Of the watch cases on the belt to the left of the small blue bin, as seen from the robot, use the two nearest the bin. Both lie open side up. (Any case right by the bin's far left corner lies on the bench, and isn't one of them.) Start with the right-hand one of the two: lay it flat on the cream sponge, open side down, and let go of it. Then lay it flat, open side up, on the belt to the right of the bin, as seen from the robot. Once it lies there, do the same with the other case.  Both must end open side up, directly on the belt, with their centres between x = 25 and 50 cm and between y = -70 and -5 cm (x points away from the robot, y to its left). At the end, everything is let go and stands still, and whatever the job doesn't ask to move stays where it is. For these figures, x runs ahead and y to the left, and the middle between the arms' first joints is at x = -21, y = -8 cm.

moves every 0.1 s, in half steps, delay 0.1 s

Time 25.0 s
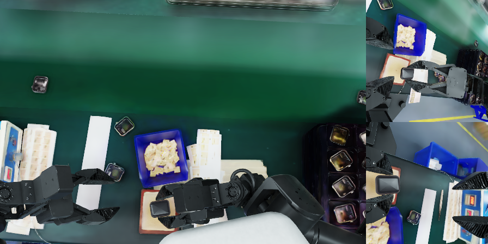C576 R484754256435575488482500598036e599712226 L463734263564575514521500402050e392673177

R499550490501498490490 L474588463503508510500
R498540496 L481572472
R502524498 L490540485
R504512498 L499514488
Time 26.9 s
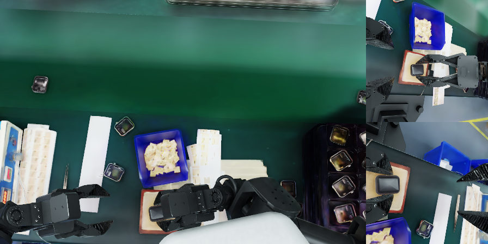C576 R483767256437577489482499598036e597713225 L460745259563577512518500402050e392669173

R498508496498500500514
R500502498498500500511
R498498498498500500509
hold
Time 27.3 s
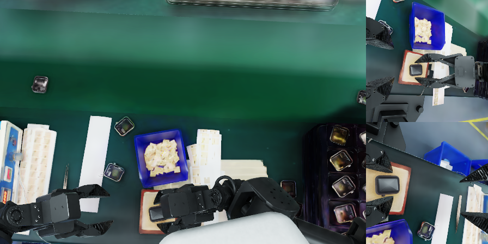C576 R483768256437577489482500598046e596713225 L460745259563577512518500402050e392669173

hold
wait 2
R504472504
R511444507
R535412520 L520508498
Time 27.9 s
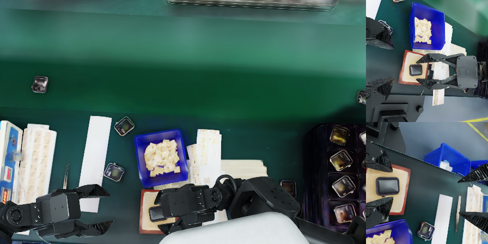C576 R485761256437577487482502598047e599711227 L460746258563577512518500402050e392670174

R556398530 L540516497
R573398544 L570524494
R578404545 L586532492
R569428542 L595538489
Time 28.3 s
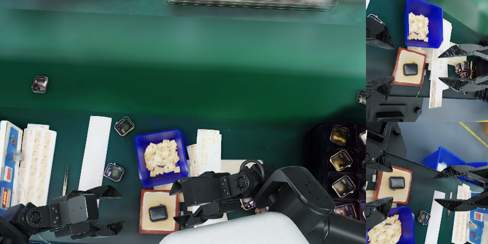C576 R499742263437577487482502598047e606706231 L473752258562577513519500402050e390674182

R556446534 L591544489
R530472519 L571540490
R509490509 L551538492
L526522499
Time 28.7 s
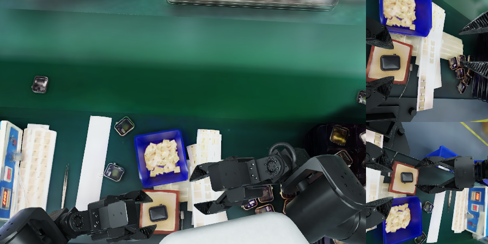C576 R505737266437577488482501598047e611702231 L485760256563577511518500402050e389680190

L510506501
L501498506
L499498506
L501498506
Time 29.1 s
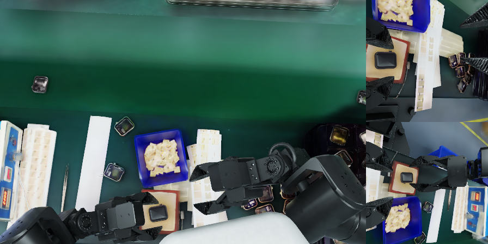C576 R505737266437577488482500598047e611702231 L486761256563577511518500402050e390682192

L500498504
hold
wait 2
L500518502
L498534504
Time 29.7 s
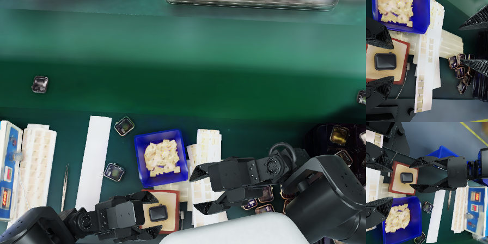C576 R505737266437577488482500598047e611702231 L486761257563577512518501402050e390683192

L496538500
L498528500
L500522500
L500518500
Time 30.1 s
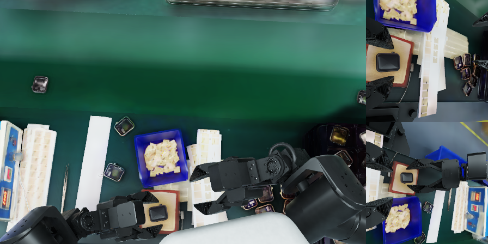C576 R505737266437577488482500598047e611702231 L486767257563577512518500402050e391685192

L500510500500498500477
L500504500500498500477
L500502498498500500482
L500502498498500500491
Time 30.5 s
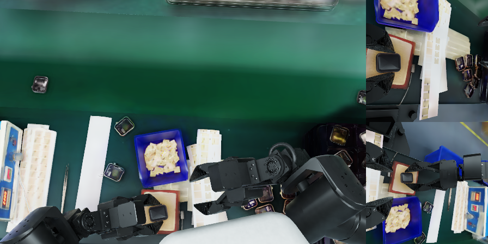C576 R505737266437577488482500598047e611702231 L486768257563577512519500402037e392685192

L500502498500500500491
L500502498500500500491
hold
hold
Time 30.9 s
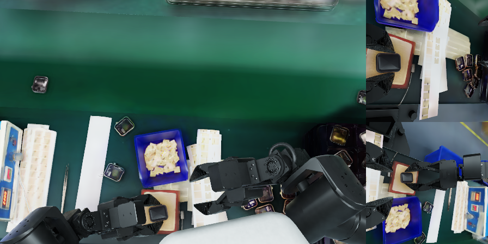C576 R505737266437577488482500598047e611702232 L486768257563577512519500402037e391685192

R500486502500500502516 L500474500498500498490
R501474506500500502516 L500444502
R500456516503502506513 L503412510486492483490
R496444519501502512505 L503396512472484469490
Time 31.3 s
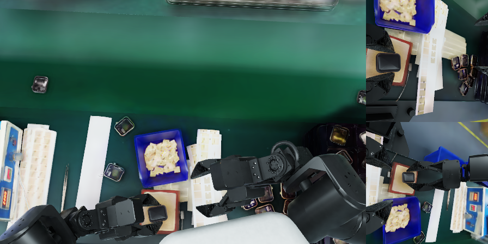C576 R505732267436576488482500598061e611702231 L487759255567574507520492402037e392685190

R497438523501506524500 L495402529465476462490
R497438527500510534500 L496410533463474458490
R501442530498514538500 L495418541461472458490
R504444534499516540500 L497418543461472458490
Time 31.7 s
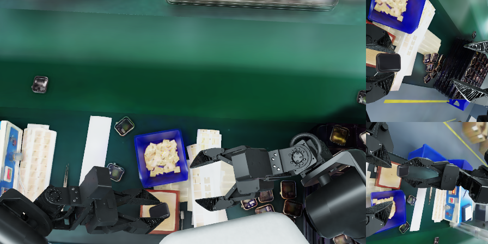C576 R504719271420560491486496599062e610705223 L488740258586551501527455415037e397689186

R506446538497516541500 L498420549461474458490
R507448540496514539500 L500422550461474456490
R507448543496514539500 L500424556461474456490
R507450543496514539500 L501426558459472456490
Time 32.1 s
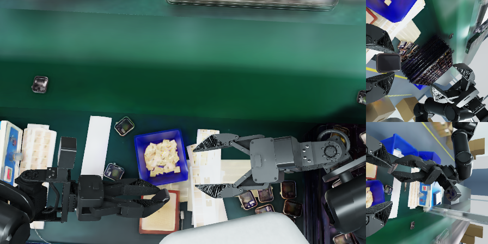C576 R504706278406534498496495600062e605711211 L489724266597522505521423439037e407701189

R507452545496514539500 L501428562459472456490
R505454548497514541500 L502430566461474454490
R504456550497514541500 L502434572461474454490e558540532
R504460552497512541500 L502438574459472454490e509506505
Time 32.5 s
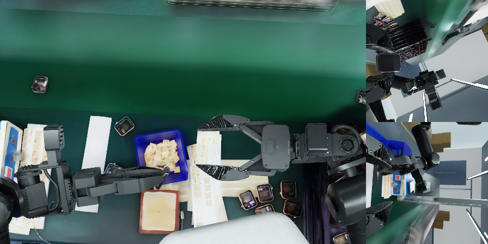C576 R504696287400506506505496600062e594716206 L491709277598494520501406467037e420712194

R500462554496512539500 L502452574452472453490
R496468555496512537500 L506462570448476452490
R486476554497510530500e474506517 L512468569453480457490e498492480
R480484551497508525500e489502525 L516468571457482461490e508498483
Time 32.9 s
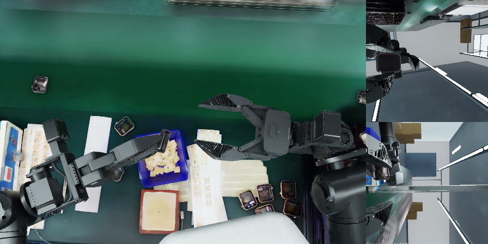C576 R503688297403479513514500599062e584719206 L491697294586473544471404496037e422713193

R473502531497504512500 L519472560471488475490
R470508520499502506500 L518474554486494485490
R481506510e507498511 L510480533497498492490
R493502505e517496508 L505492511
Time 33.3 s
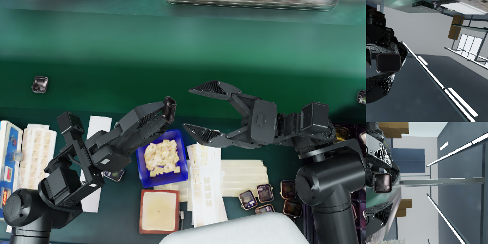C576 R498688302405473515515502599062e582720209 L493693304579468553459409507037e424714194

R500506502
hold
hold
hold
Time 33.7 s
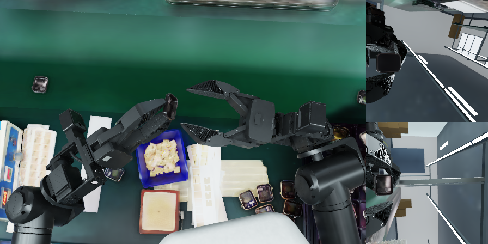C576 R498688302405474515515502599062e583719210 L493693305579468553459409507037e424714195

hold
R486510504
R470518505
R468518504
R476512503e522494516
R482508502e532492518
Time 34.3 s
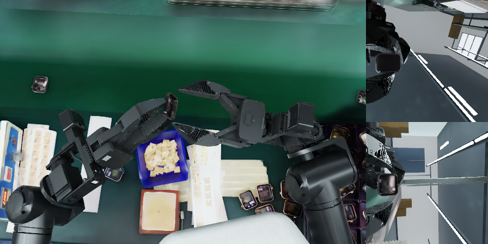C576 R494691303405473516516502599062e583719212 L493693305579468553459409507037e424714195

R484512498
R490504499500498500471
R496502500500500500471
R498500500500500500478e517494508
